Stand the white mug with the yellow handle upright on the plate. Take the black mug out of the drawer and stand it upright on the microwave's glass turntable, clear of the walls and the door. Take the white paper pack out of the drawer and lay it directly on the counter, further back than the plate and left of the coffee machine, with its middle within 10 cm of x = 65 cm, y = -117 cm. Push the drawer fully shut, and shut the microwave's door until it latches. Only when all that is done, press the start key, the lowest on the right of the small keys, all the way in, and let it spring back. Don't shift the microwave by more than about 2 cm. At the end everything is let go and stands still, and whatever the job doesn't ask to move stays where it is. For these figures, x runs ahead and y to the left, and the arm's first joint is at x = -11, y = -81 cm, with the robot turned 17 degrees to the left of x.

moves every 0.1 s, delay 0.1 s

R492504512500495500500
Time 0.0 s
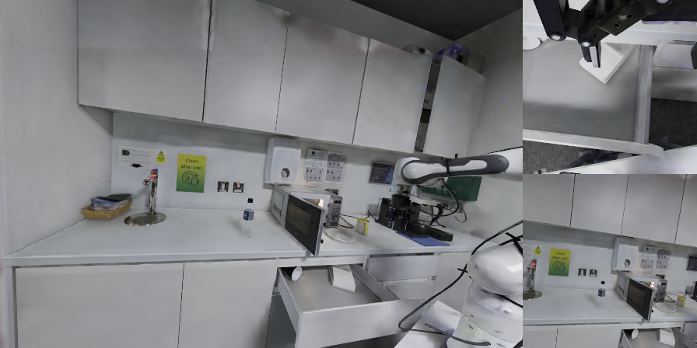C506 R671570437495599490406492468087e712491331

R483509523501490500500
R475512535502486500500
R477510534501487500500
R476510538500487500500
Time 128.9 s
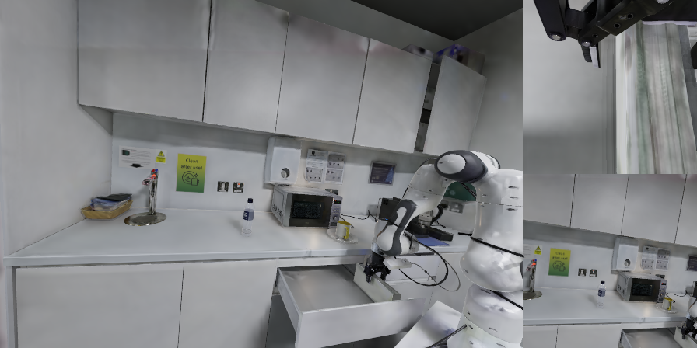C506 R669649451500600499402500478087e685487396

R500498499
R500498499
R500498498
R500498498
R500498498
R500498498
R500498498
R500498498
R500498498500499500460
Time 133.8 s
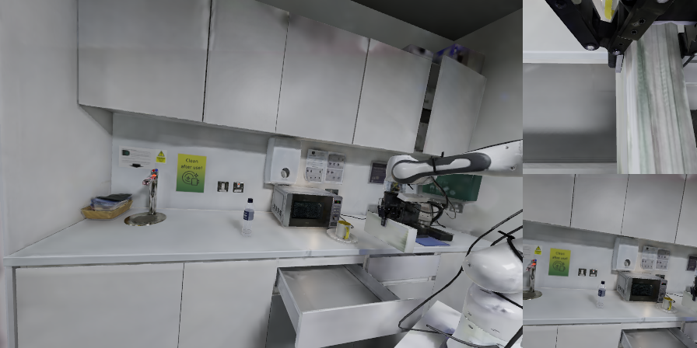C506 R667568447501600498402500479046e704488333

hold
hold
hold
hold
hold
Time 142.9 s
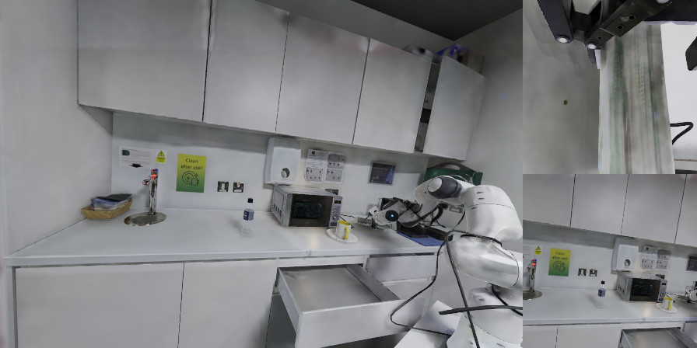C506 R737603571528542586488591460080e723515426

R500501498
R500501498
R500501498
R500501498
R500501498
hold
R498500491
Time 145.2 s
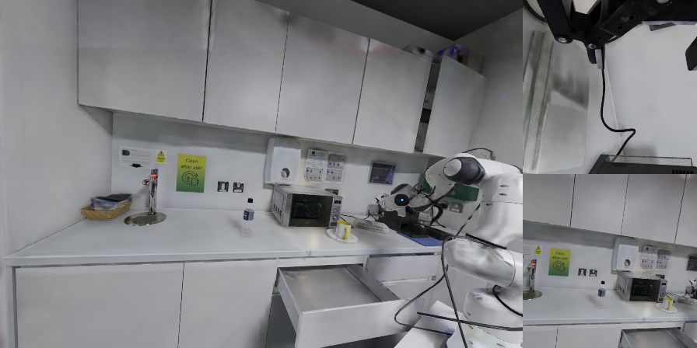C506 R730572552529540587488592462080e712492403

R501503495497499501500
R501501497
R500499498
R499498499
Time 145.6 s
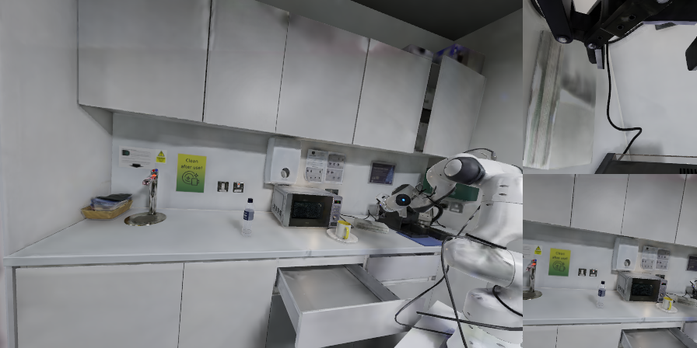C506 R731573551528542586488591460080e712491403

R499497500
R499497501
R499497501
hold
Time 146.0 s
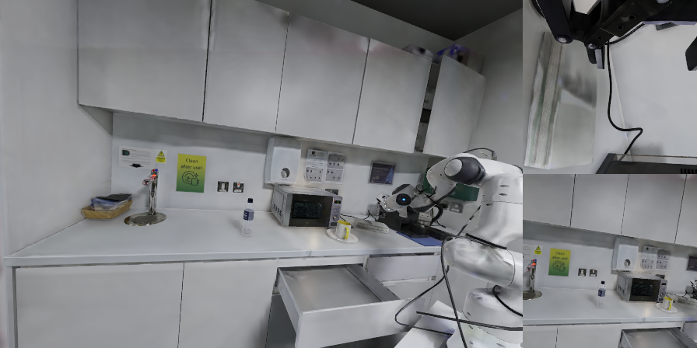C506 R731573551528542586488591460080e712491403

hold
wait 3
R498500501e500500501
R492500500500500502500e497499500
R483499500500501503500e494498499
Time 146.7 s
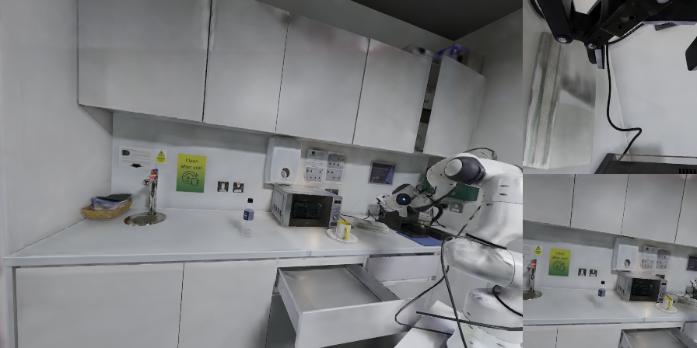C506 R730572551528542586487591460080e711491403

R472498499501501504500e489496497
R462497497501502505500e484494495
R453497492501502506500e479492491
R448497488501504507500e474490487
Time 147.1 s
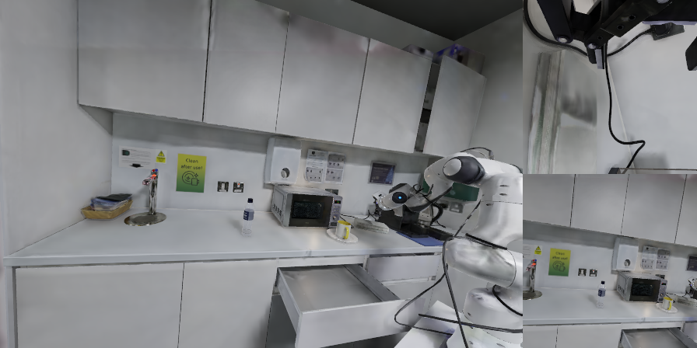C506 R717572551524544586480589460080e708490402

R445496483502505507500e471488483
R442496478502507507500e469487479
R440496473502509508500e468486475
R439497467501510509500e468486471
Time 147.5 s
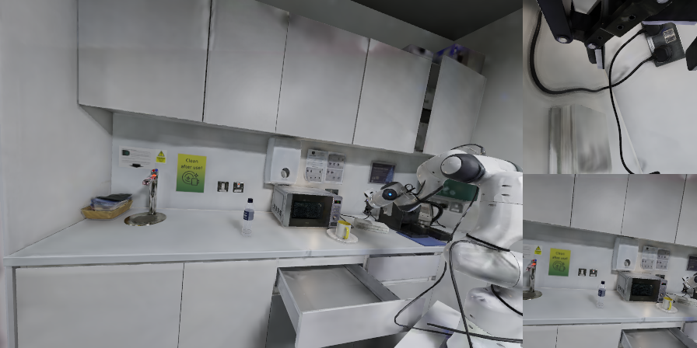C506 R698571548522547586470587461080e701488399

R440498460500511510500e468486466
R442499454500511510500e470486462
R445501447499512511500e473487458
R448503441498513512500e477488454
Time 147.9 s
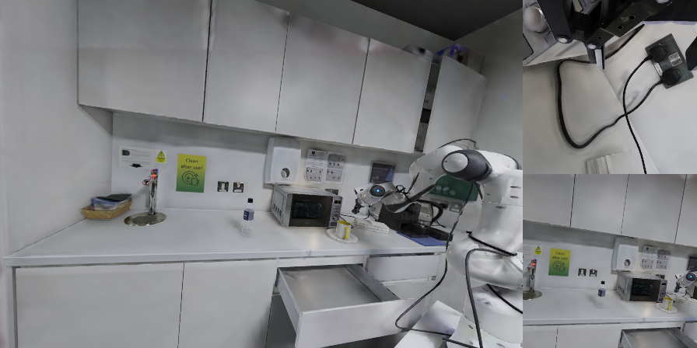C506 R675570539520551584455581462080e693485391

R451505435497515513500e482489451
R456508429496515512500e486490448
R460512423494515512500e491492447
R465516417493515512500e498493445
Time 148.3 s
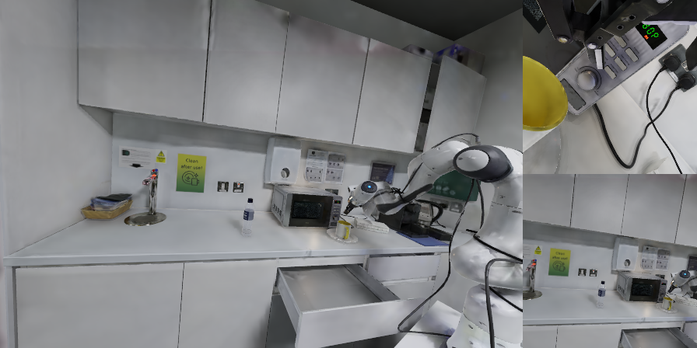C506 R655572521520559578437569464080e688482380

R471518413491516513500e505495445
R477521409489516513500e511497446
R481524406488515513500e517499448
R486528404486514512500e523500451
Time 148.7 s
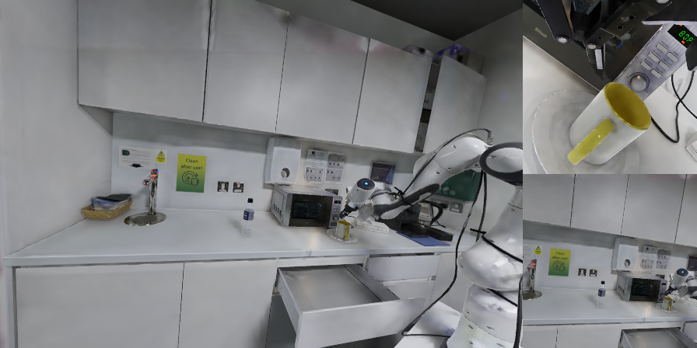C506 R641578497518571568421552467080e688481366

R490531402485514511500e528502454
R494533401483513510500e533504458
R497534401482512509500e537505463
R500534401481511509500e541507467
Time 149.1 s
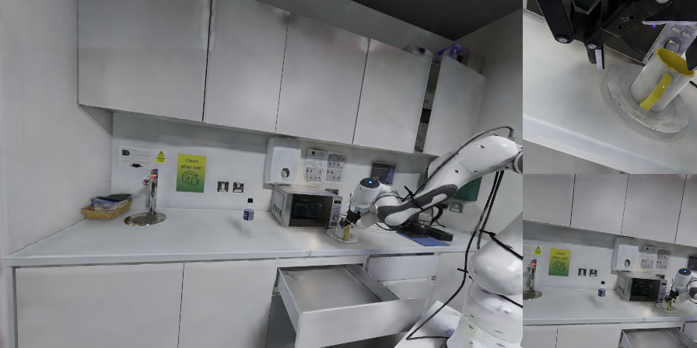C506 R633587469514584553411534470080e695481355

R503534403481510508500e543508472
R506533405480509507500e545509476
R509532407480508506500e545510481
R510530411480506505500e545511485
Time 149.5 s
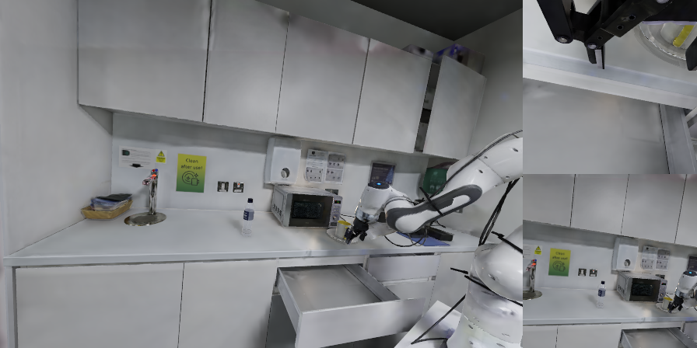C506 R630597442507594534405517473080e705483349

R512527415480505504500e544511489
R513525421481504503500e541512493
R514522427482503502500e538511496
R514519435484502501500e535511498
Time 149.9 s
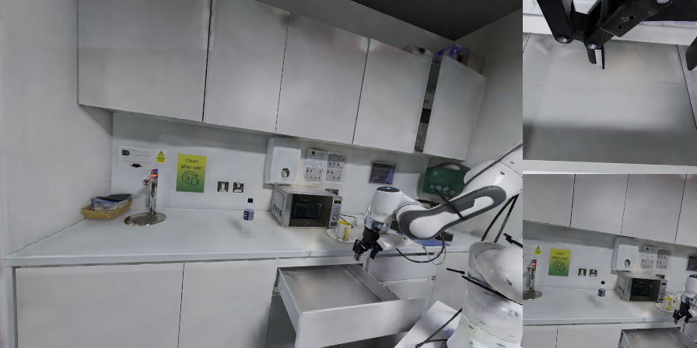C506 R629604419501599516403504477080e715486347

R514516443486502500500e531510500
R514513452488501499500e526509501
R514510461490501498500e522508501
R513507472492500497500e516506501
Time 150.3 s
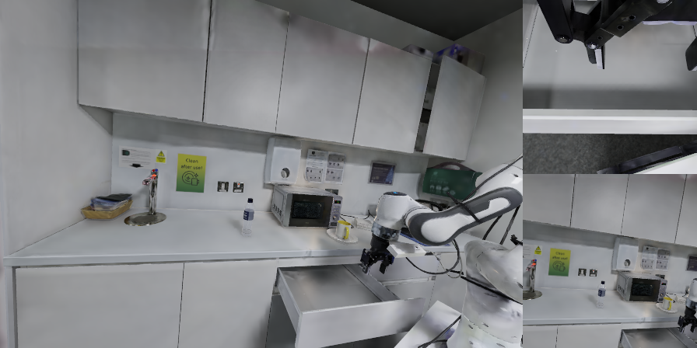C506 R630608404498600504402498478080e721488347

R512504481494500497500e512504501
R512503487496500497500
R511503490497500496500
R511503490497499496500
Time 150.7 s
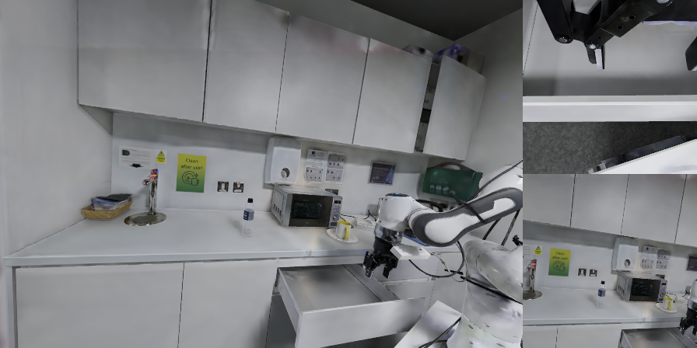C506 R630608403497600502402497479080e723488347

R511503490497499496500
R511503491497499496500
R509502493498499497500
R506501496
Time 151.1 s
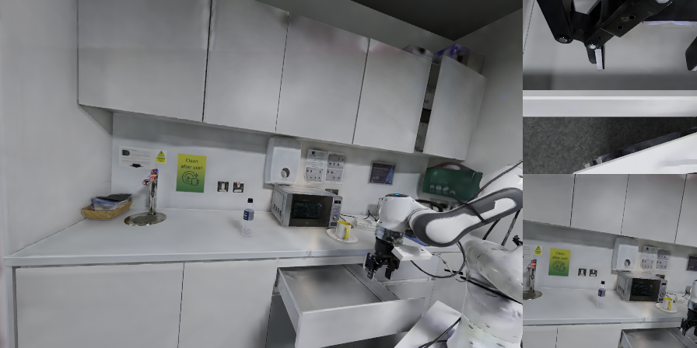C506 R632609401500600500402500478080e724488347

R503500498
hold
hold
hold
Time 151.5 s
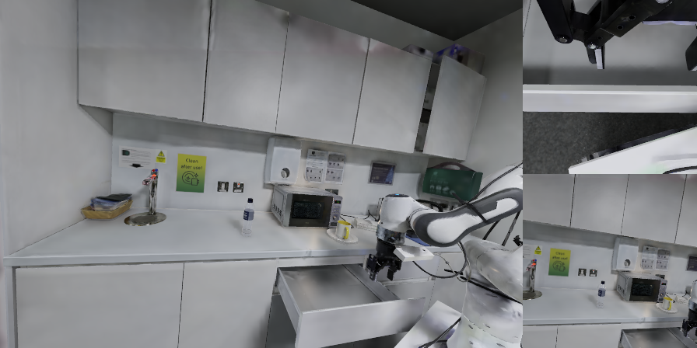C506 R633609400500600499402500478080e725489347

hold
R489507494500500500460
R478514486500500500460
R467521480500501500460
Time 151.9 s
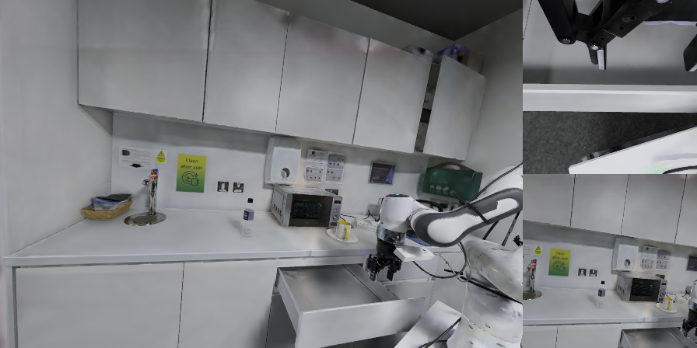C506 R632609399500600499403500476067e723488348

R468521483500502500460
R464524482500502499460
R460525481500503499460
R454527479500503499462
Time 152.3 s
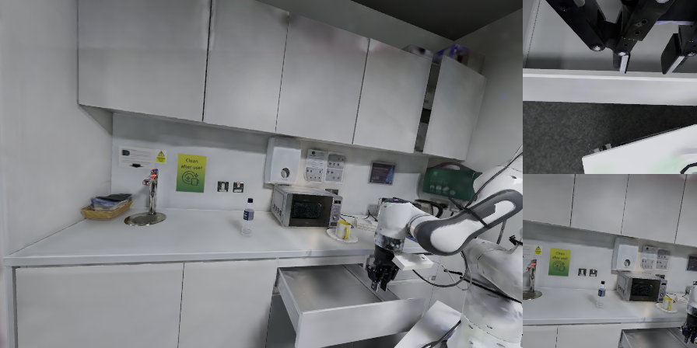C506 R625614393500600499403499476028e716485353

R460524482500503499472
R461530483499503499481
R462536484499503500491
R462541483
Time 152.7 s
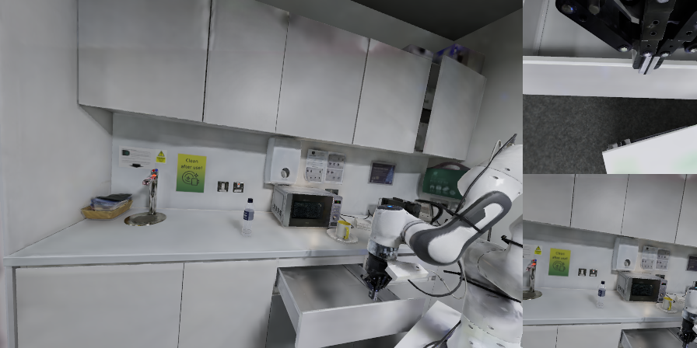C506 R616620389500600500403500476000e703482358

R468549487
R475555492
R480554496
R484547505
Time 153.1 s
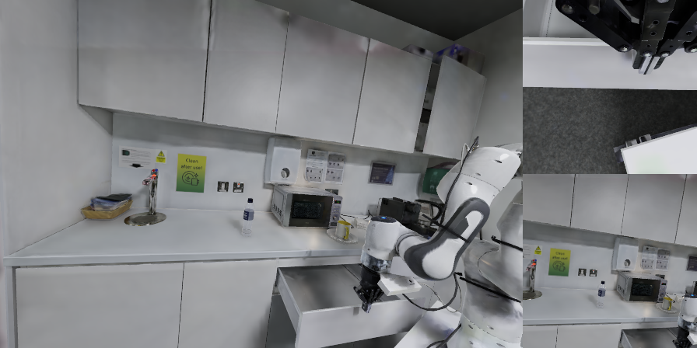C506 R611632386500600500403500477000e687481364

R484540511
R484527515
R485518516
R485512516
